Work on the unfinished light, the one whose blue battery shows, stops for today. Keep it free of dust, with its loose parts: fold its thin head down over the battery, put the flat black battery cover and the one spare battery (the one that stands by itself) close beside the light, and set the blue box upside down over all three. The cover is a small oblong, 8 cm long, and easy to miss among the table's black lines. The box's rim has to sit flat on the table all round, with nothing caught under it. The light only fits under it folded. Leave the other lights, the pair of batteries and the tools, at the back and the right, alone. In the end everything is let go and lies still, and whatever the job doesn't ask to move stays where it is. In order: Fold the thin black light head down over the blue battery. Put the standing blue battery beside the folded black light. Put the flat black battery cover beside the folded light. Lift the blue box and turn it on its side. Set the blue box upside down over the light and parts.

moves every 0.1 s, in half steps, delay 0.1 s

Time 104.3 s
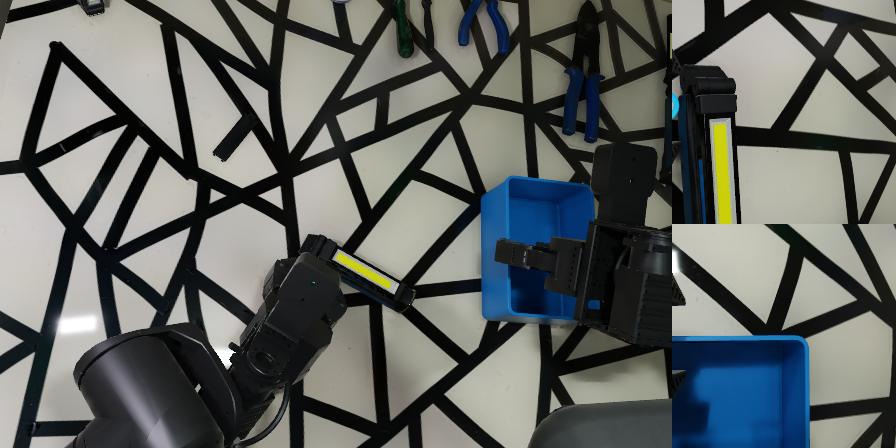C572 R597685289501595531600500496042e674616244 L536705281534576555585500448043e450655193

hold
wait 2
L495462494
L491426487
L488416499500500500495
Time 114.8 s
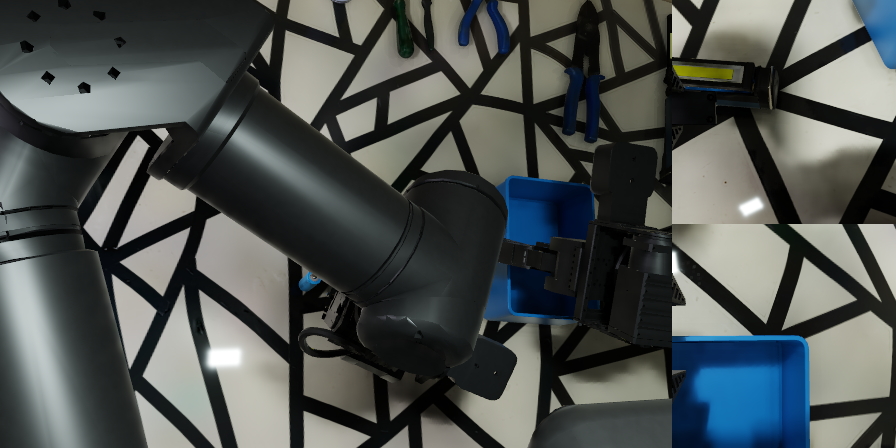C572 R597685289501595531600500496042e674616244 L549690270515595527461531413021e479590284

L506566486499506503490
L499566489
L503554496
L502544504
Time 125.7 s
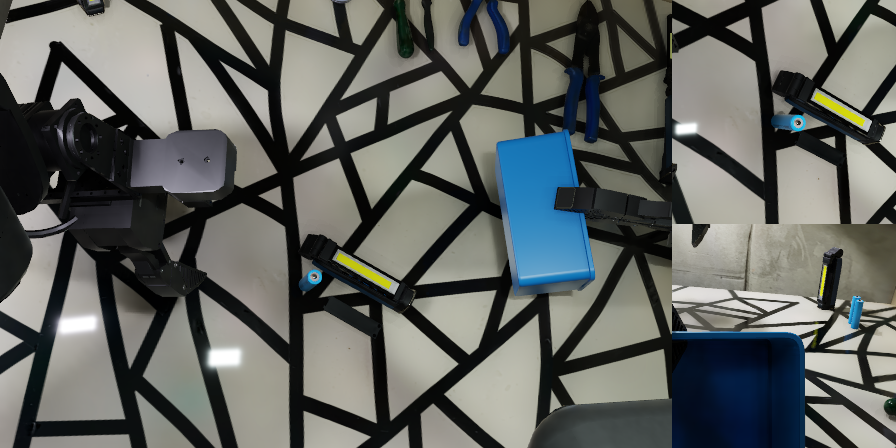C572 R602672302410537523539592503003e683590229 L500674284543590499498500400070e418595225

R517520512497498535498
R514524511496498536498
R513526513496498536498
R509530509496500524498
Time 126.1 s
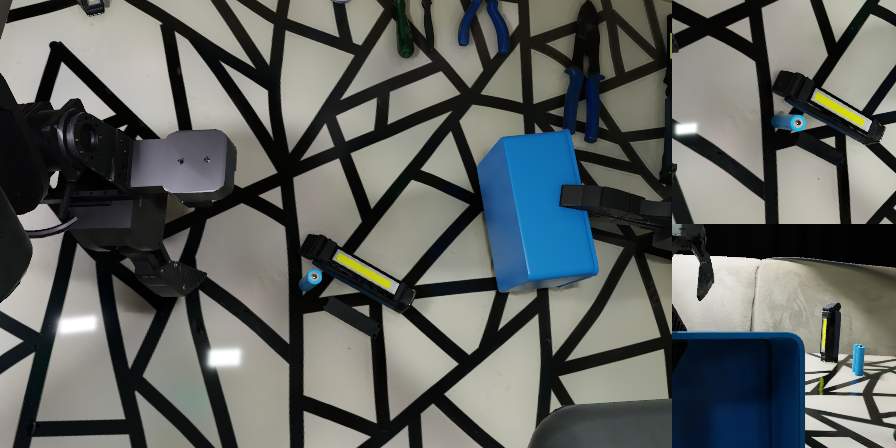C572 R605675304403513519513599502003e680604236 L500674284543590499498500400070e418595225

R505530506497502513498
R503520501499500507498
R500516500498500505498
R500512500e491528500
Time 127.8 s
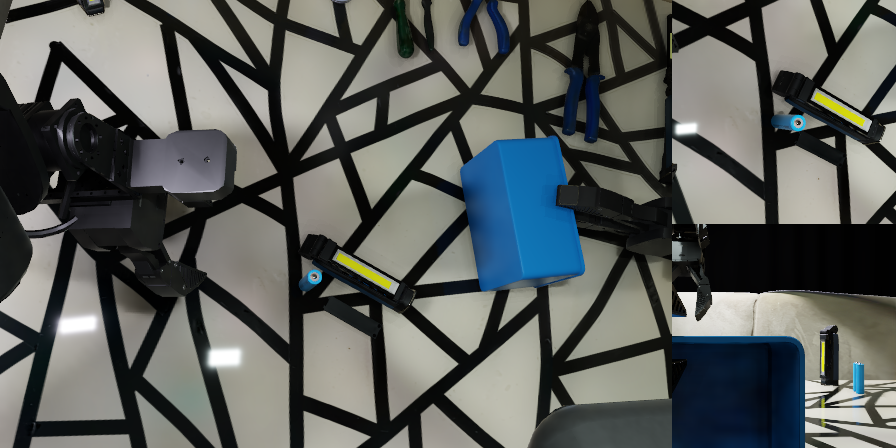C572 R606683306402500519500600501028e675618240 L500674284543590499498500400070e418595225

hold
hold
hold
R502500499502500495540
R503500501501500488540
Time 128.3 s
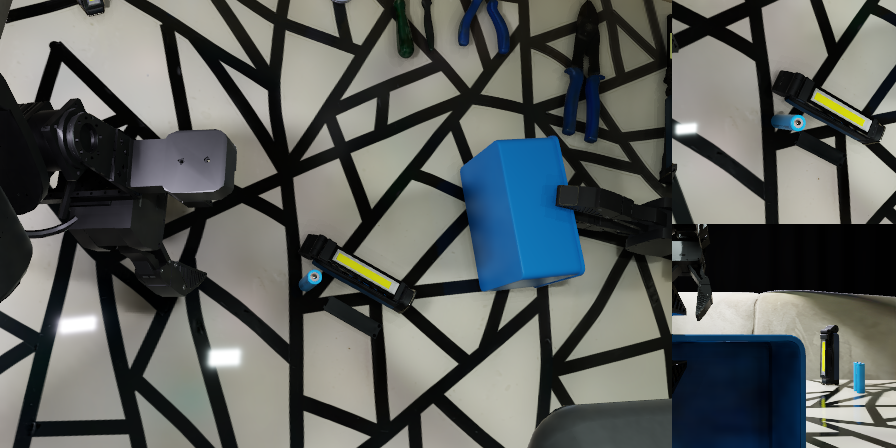C572 R606683306402500519500600501034e675618240 L500674284543590499498500400070e418595225

R508498503502500477540
R508496503505500466540
R504492503509500464540
R497494499507498465529
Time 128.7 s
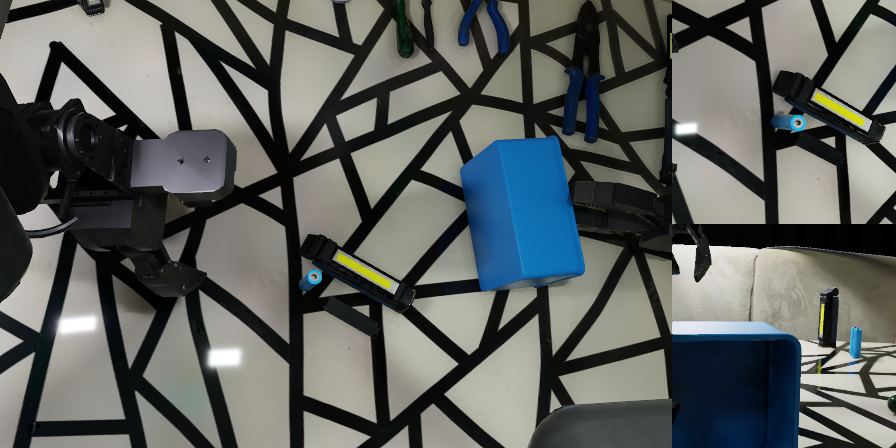C572 R607684306404519519520598503086e679610237 L500674284543590499498500400070e418595225

R494494496504498464516
R494492501506500463505
R492490502507500465500
R489492501507498465500
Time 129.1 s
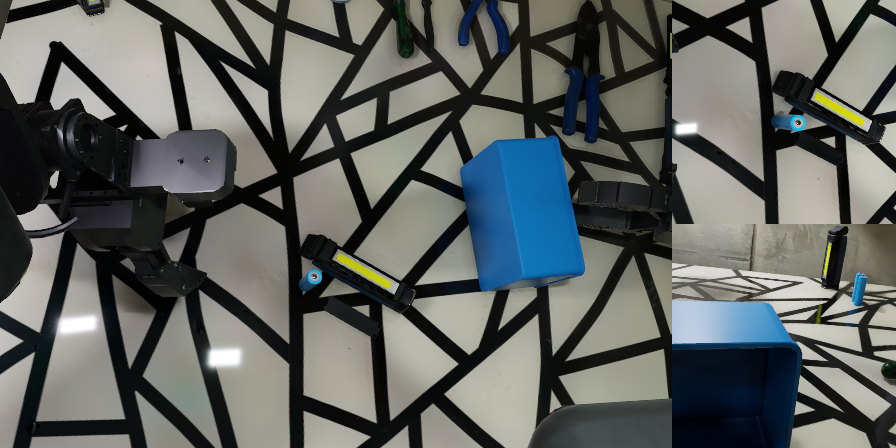C572 R607685306412544520545589506108e682599234 L500674284543590499498500400070e418595225

R489494501506498463500
R487492502506500463500
R488492504507500465500
R489492501507498465500
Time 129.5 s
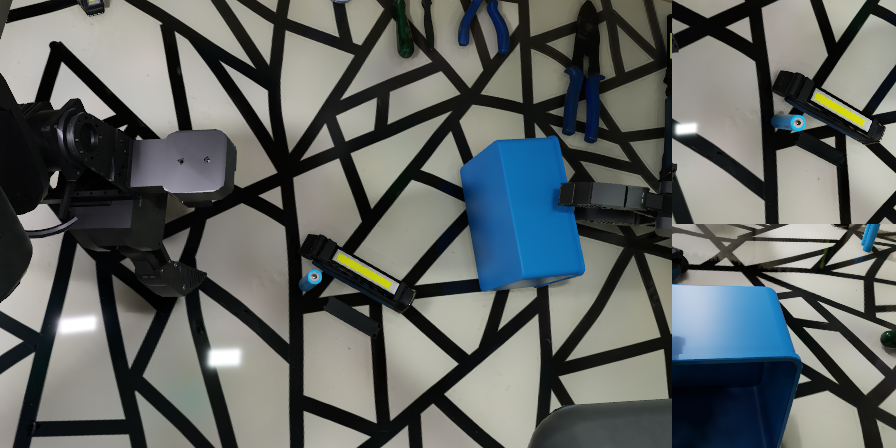C572 R606685306428565522568573508108e683592231 L500674284543590499498500400070e418595225

R489494501507498465500
R488494504507498465500
R487496504505500466500
R484496504505500466500
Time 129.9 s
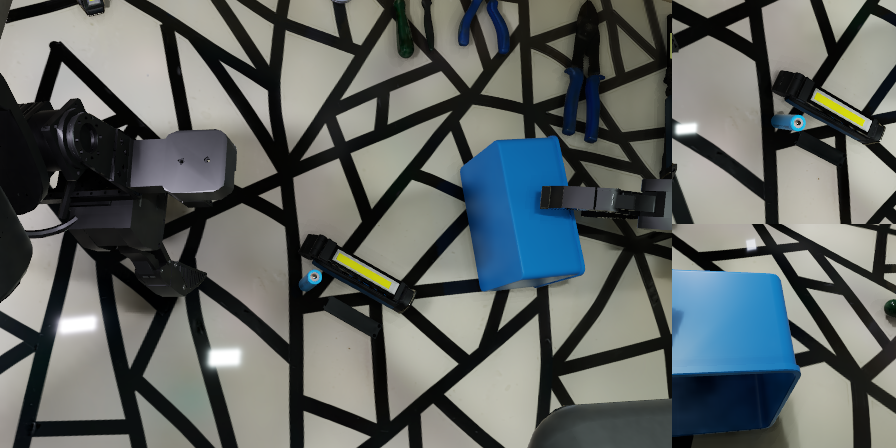C572 R605686306448582524585551511108e683591232 L500674284543590499498500400070e418595225

R486498503507498465500
R484498504508498467500
R486498503506498468500
R485498501506498468500
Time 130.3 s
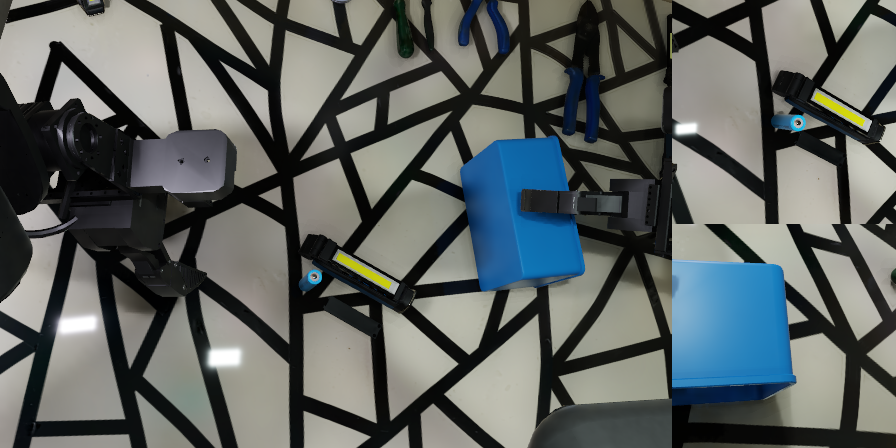C572 R605687306472592528596525512108e681600237 L500674284543590499498500400070e418595225

R487502500506498472500
R486506498504498478500e473568527
R491508500502498477500e470566526
R490506498501500488500
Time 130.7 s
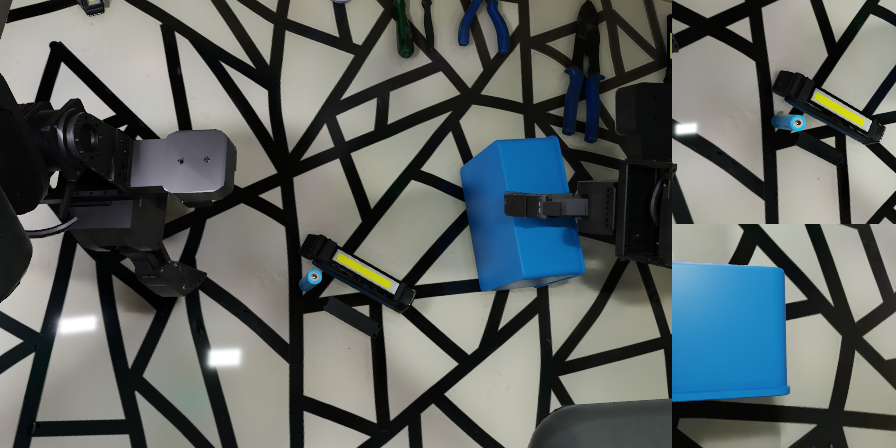C572 R604688307493595531599503514108e676612243 L500674284543590499498500400070e418595225

R493500499
hold
hold
hold
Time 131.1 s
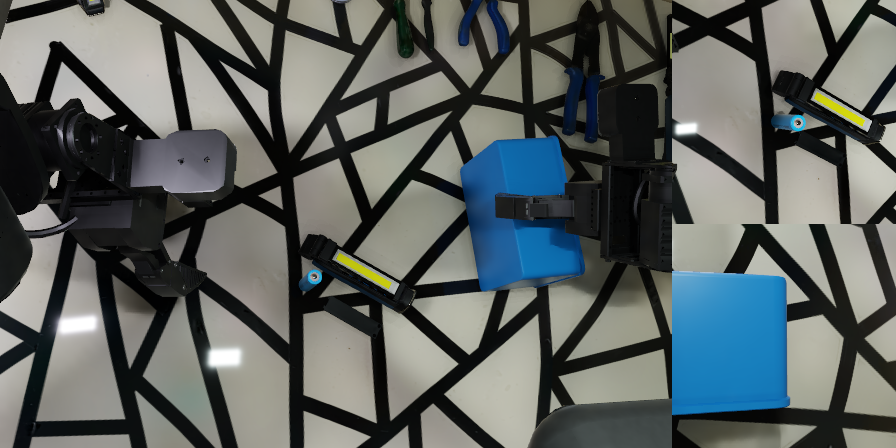C572 R603688307495595532599501514108e674616245 L500674284543590499498500400070e418595225

hold
hold
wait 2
R503506496500502500488
R506512495500502500488
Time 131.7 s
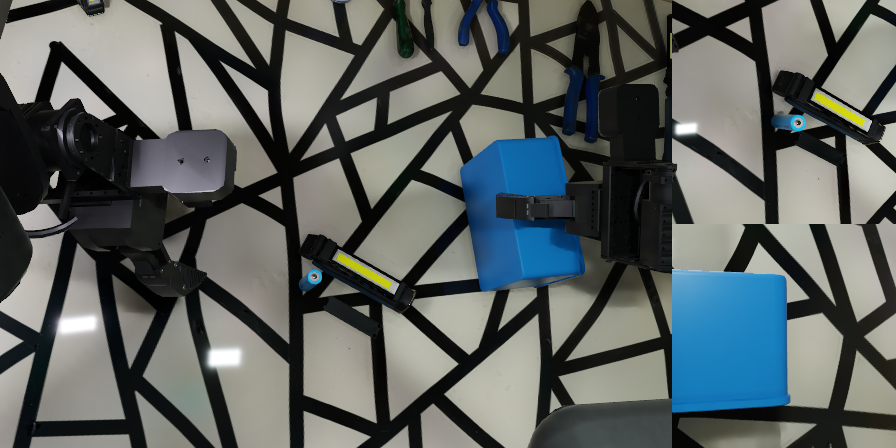C572 R603688307496595532599500513108e674616245 L500674284543590499498500400070e418595225

R504510496498502501460
R501504497497500499460
R500500500500500500460
R500500500500500500460
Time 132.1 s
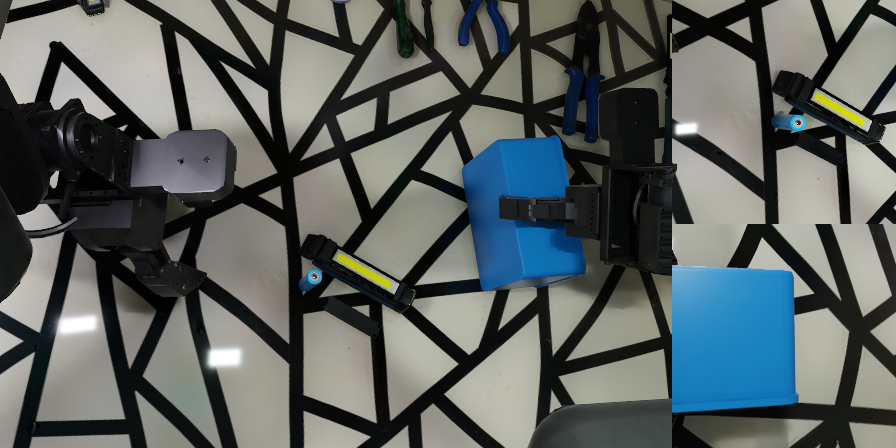C572 R604689306496595531599500512086e675615244 L500674284543590499498500400070e418595225

R500500500500500500460
R498500501500500500460
R500470500
R500440500
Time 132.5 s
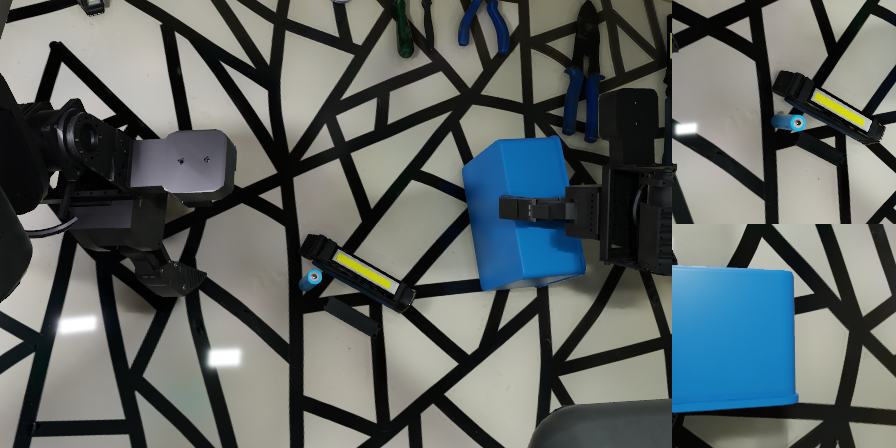C572 R604689305496595531599500512086e675615244 L500674284543590499498500400070e418595225

R500452509
R498480510
R500496504
R499496503
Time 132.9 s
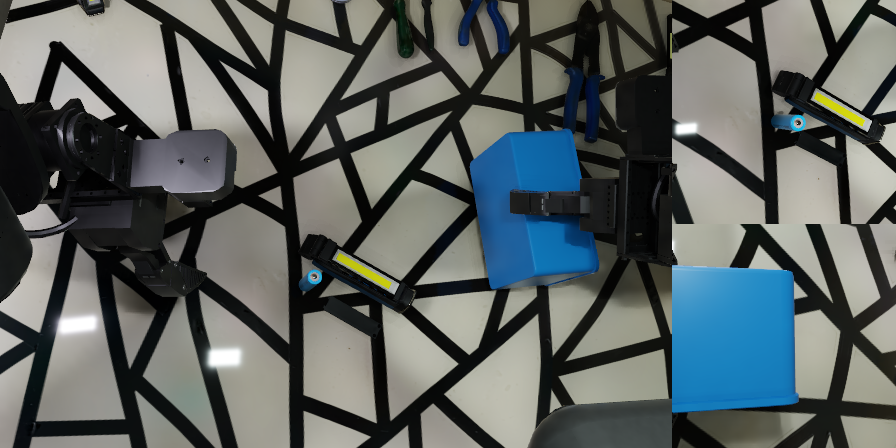C572 R604682306496595531599500512086e675613245 L500674284543590499498500400070e418595225

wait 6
R481478494492490511490
R464454487486480521490
R465446497487480522490
R465450497487480522490
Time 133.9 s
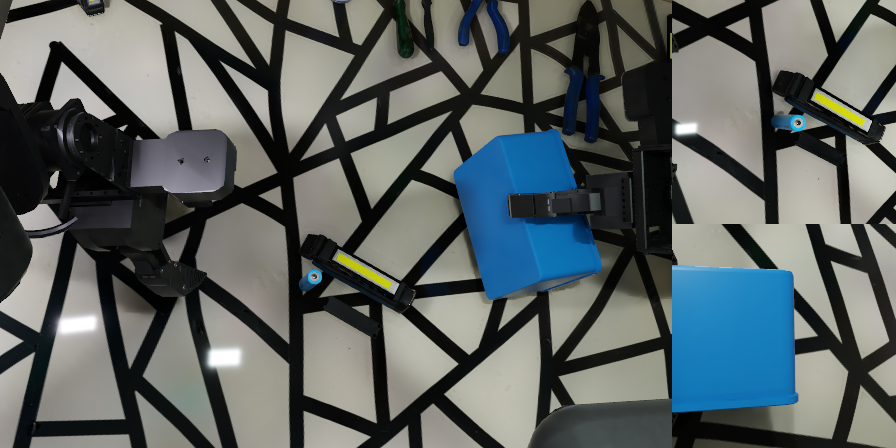C572 R598677303483596522597512522086e675611246 L500674284543590499498500400070e418595225

R462456495486480525490
R459460494486480525490
R458468492483478524490
R455470491483478524490
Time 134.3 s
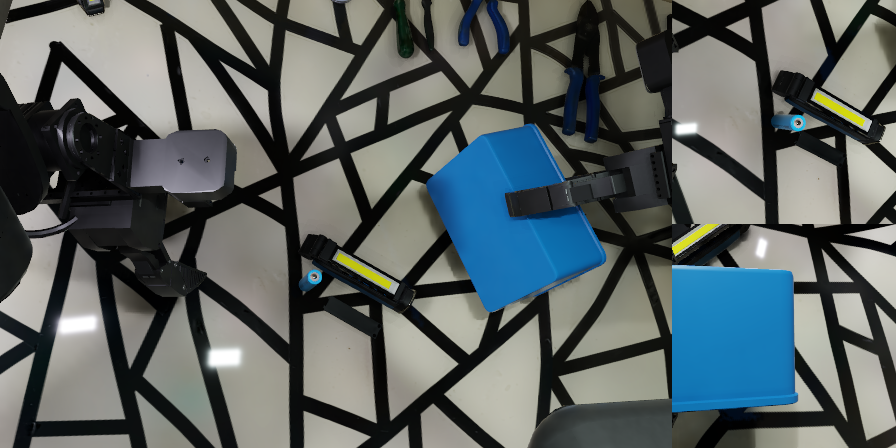C572 R589668300464593507588532535086e673611250 L500674284543590499498500400070e418595225

R455478491483480524490
R454482489484478526490
R453490487483478524490
R452494488481478525490
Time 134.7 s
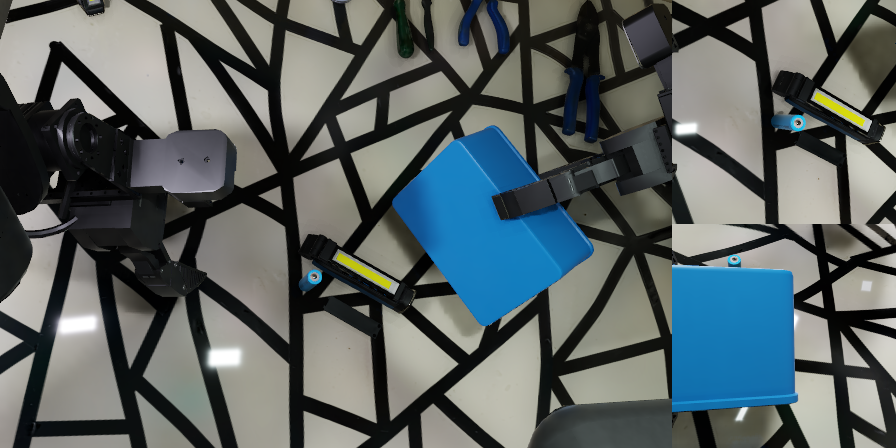C572 R580663298448585489574551544086e667616258 L500674284543590499498500400070e418595225

R449500487481478525490
R449506487481480525490e452520542
R450512485481478525490e459496543
R453514487482478522490
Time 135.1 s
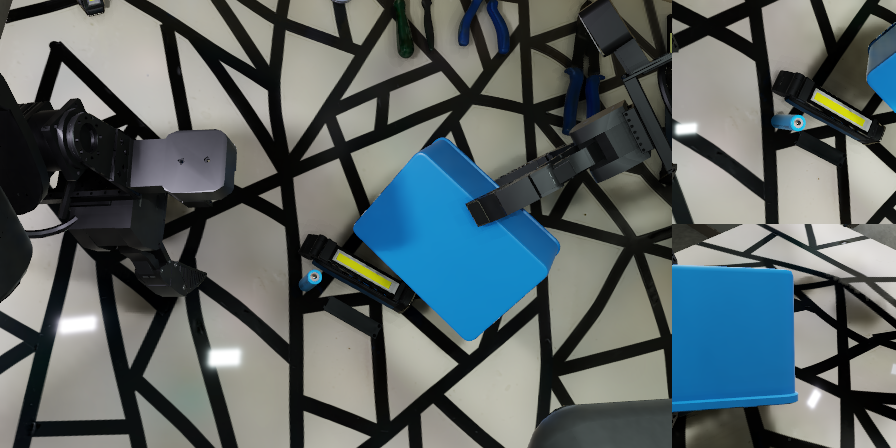C572 R569664294437571468555570546086e657620266 L500674284543590499498500400070e418595225

R452516488482478522490
R448520486481474525490
R444524481480472528490e445504538
R437526478478470531490e436514537
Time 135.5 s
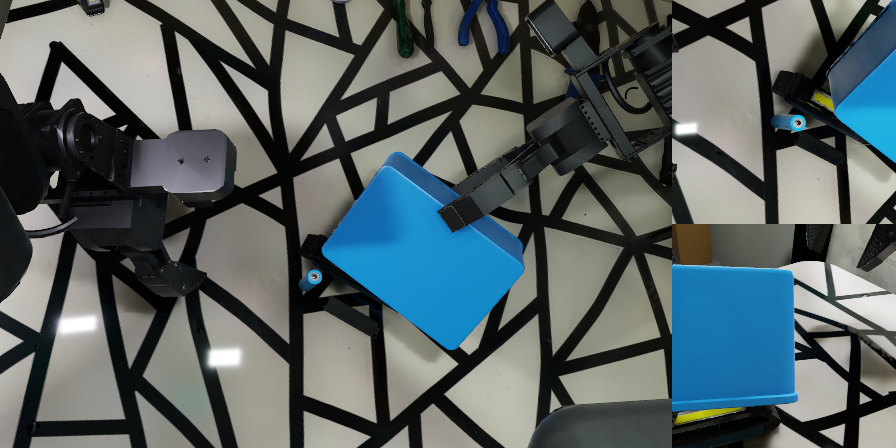C572 R561667292433558453538581545086e651617273 L500674284543590499498500400070e418595225

R431528465483476524490e445522525
R433528455488482517490e456524515
R454520458494490505490
R484528481
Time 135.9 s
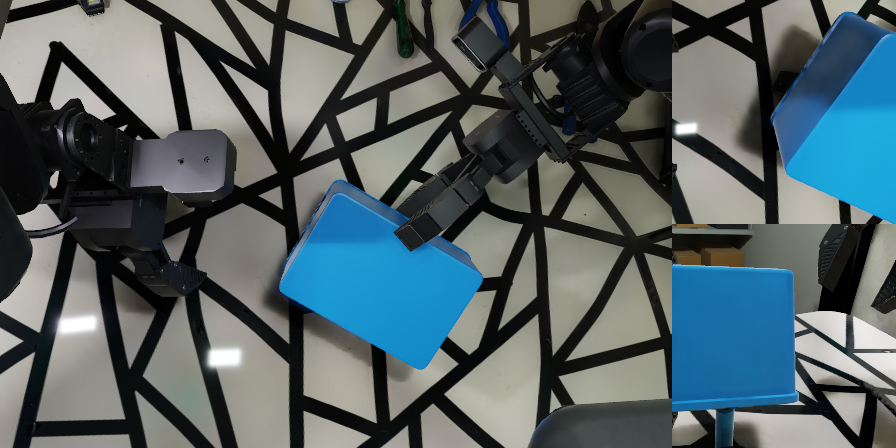C572 R549672286433544440521588541086e643620277 L500674284543590499498500400070e418595225

R494534492
R499534494e505492502
R497526495e506486504
R504524500
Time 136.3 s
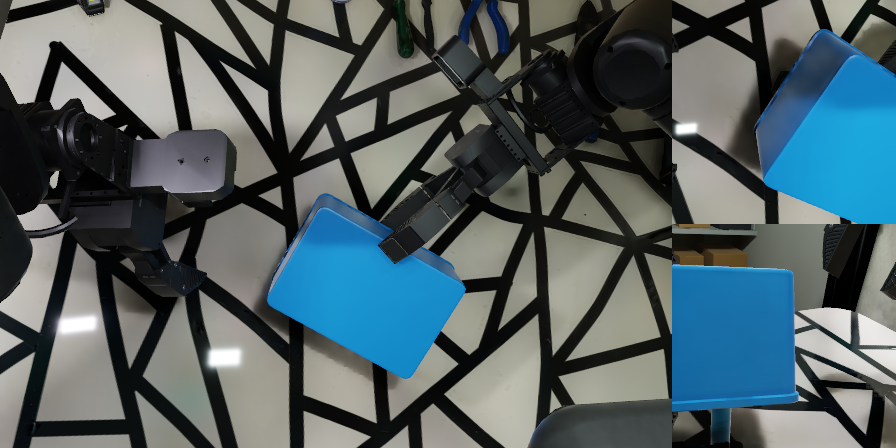C572 R547678284434543439520589541086e642621277 L500674284543590499498500400070e418595225

R503520501
R502514499
R498512496
R498514496e504490503
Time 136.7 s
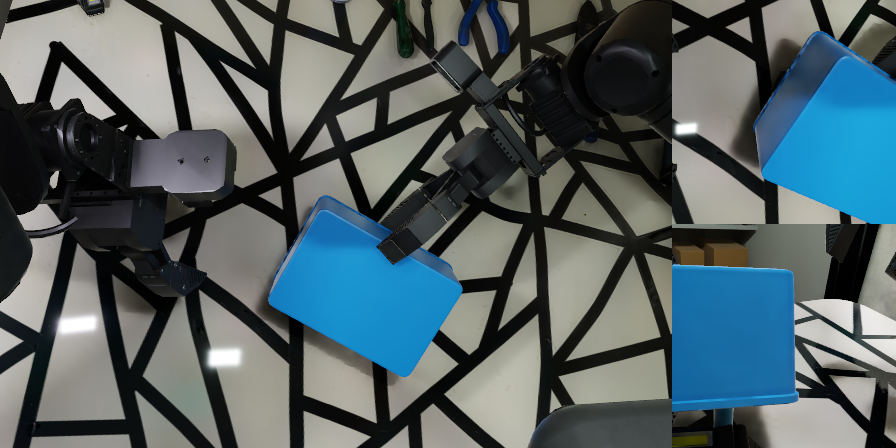C572 R548681285434544439521589541086e642621278 L500674284543590499498500400070e418595225

R498514496e504488504
R504512498
R503506501
hold
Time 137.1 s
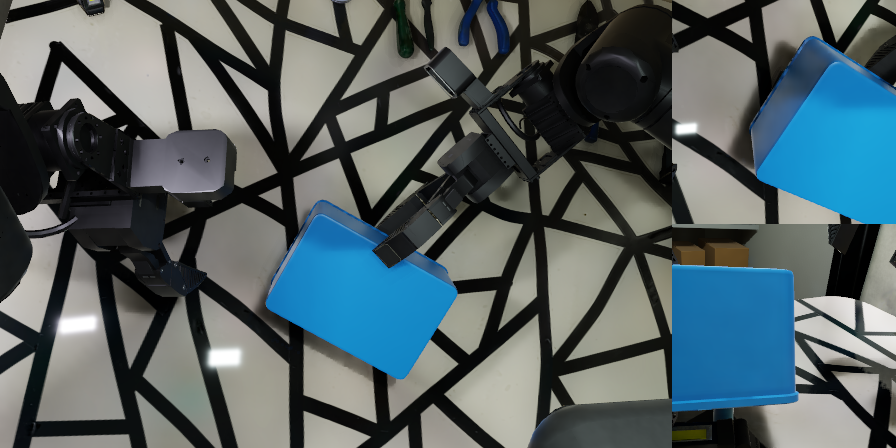C572 R547683284434544439521589541086e641620278 L500674284543590499498500400070e418595225

hold
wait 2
R500518500
R499536498
R499542494
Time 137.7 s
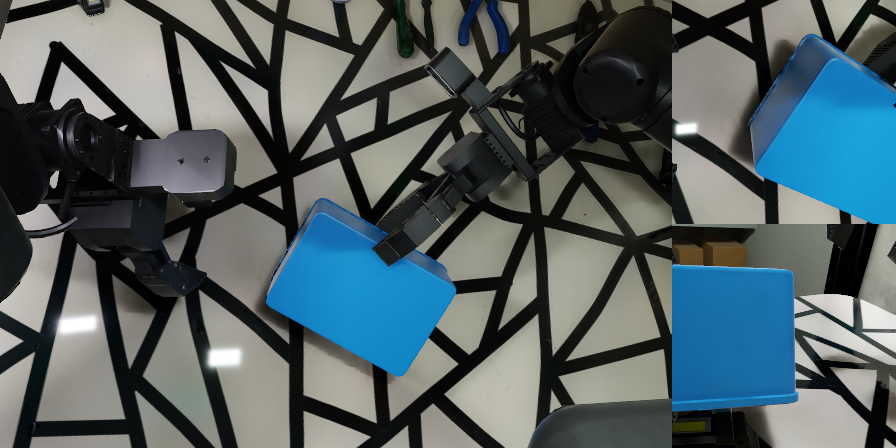C572 R547686285434544439521589541086e641620278 L500674284543590499498500400070e418595225

R499538494
R498530496
R499526494
R496514491498500501514
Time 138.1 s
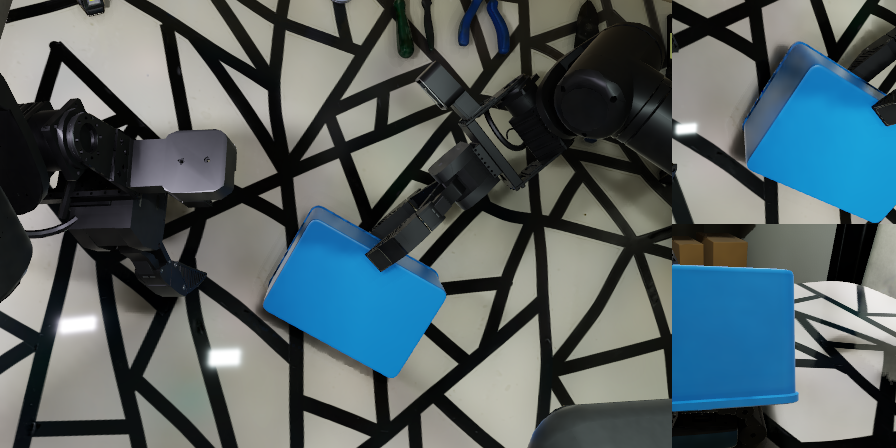C572 R547693285434544439521589541086e640623278 L500674284543590499498500400070e418595225

R491502487498500501510
R495510494500500500508
R502522504
R501530502500500500510
